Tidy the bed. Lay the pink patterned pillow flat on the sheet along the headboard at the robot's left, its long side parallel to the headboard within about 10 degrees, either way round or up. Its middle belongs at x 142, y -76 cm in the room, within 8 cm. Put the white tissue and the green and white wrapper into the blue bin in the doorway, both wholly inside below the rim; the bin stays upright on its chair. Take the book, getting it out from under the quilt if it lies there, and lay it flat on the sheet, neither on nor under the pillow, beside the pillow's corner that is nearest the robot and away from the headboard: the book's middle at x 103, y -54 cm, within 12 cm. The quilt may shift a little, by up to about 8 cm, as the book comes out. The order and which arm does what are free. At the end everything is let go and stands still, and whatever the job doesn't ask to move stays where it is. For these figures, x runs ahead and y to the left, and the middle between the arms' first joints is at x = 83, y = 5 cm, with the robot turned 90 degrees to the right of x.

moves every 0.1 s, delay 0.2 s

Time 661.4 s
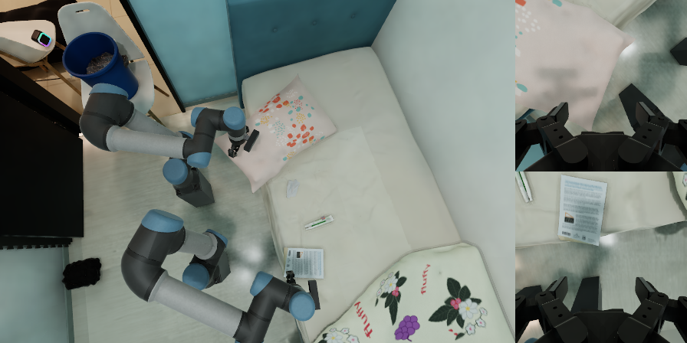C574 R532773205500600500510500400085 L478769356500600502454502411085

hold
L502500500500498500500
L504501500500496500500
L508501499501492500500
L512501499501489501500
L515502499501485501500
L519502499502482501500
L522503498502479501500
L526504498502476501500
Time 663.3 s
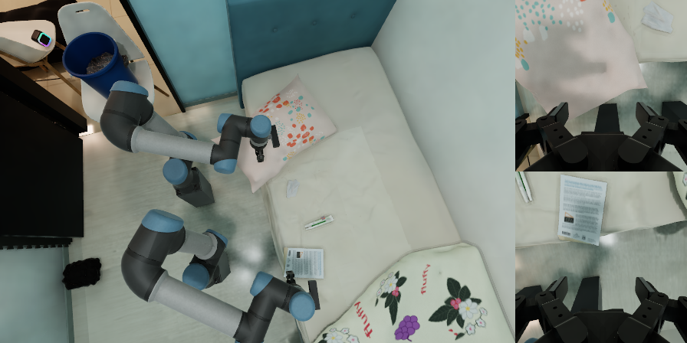C574 R532773205499600500510500400085 L499774354494600507523508403085

L547523494507456499500
L547525494507456499500
L547527494508456498500
L547529494508455498500
L547531493508455498500
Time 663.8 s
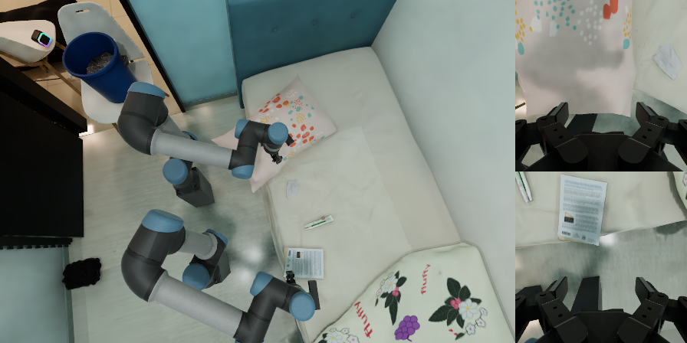C574 R532773205499600500510500400085 L513780353491599510563514424085

L546533493509456497500
L545535493509456497500
L544536493509457497500
L542537493509457496500
L541538494509458496500
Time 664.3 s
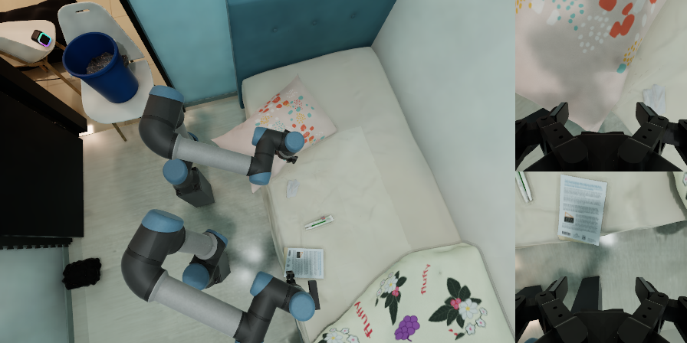C574 R532773205499600500510500400085 L528790351487598514592517466085

L539539494509460496500
L537539494509461496500
L535539494509463496500
L533538494509464496500
L530537494509466495500
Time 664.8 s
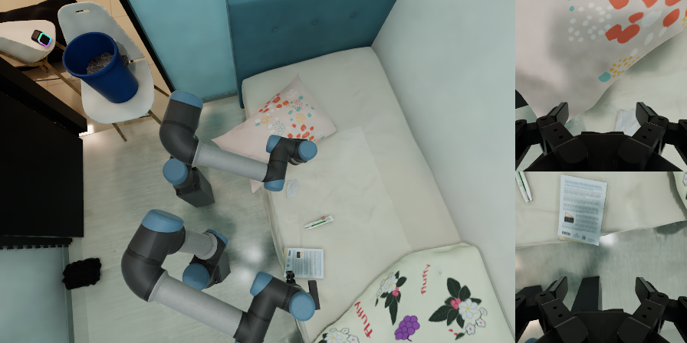C574 R532773205499600500510500400085 L539802349485597517599514508085

L528536495508468495500
L525534495508471496500
L523532496507473496500
L520530496507476497500
L518527497506478497500
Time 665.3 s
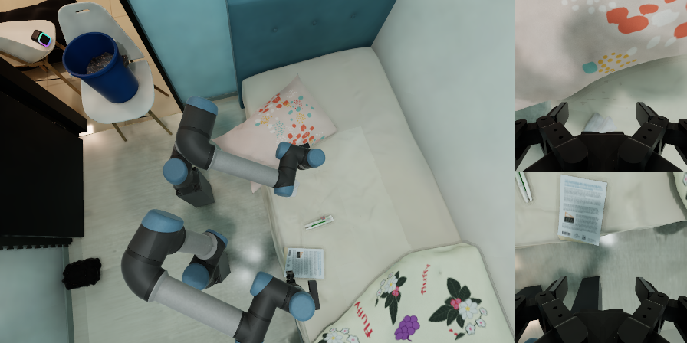C574 R532773205499600500510500400085 L547811347483597520592508539085

L515524497505481497500
L513520497504485497500
L510516498504488498500
L508512498503492498500
L505508499502495499500
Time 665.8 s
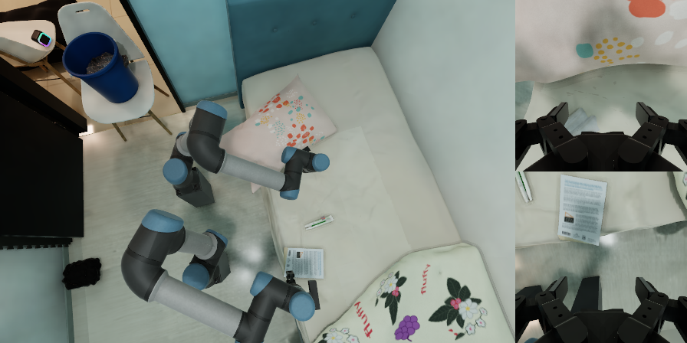C574 R532773205499600500510500400085 L552819347482596521580502560085

L503505499501497500500
L502504499
L501503499
L501502499
hold
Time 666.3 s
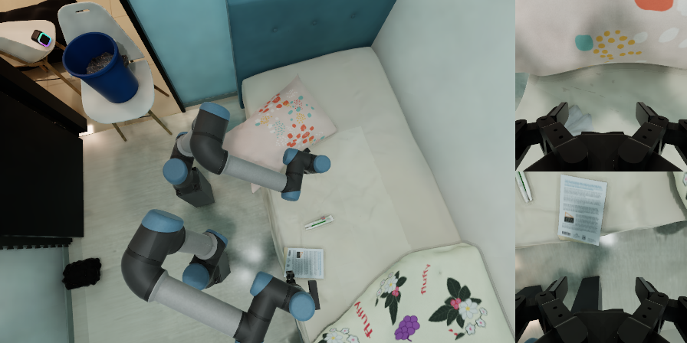C574 R532773205499600500510500400085 L554821346481596522578501563085

hold
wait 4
L500518500
L500552500
L499569501
L499562501
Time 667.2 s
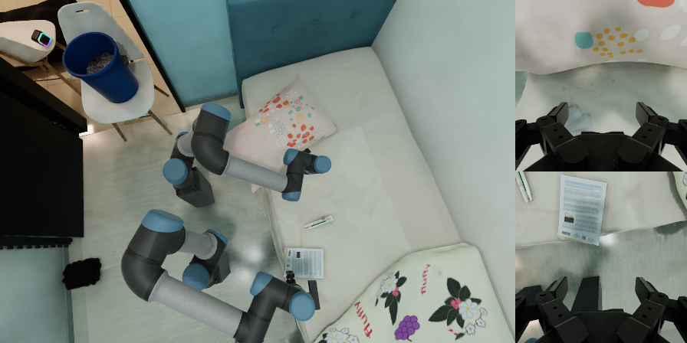C574 R532773205499600500510500400085 L554822346481596522577501563085

L498545501
L498526501
L498514501
L498507501
L499503501
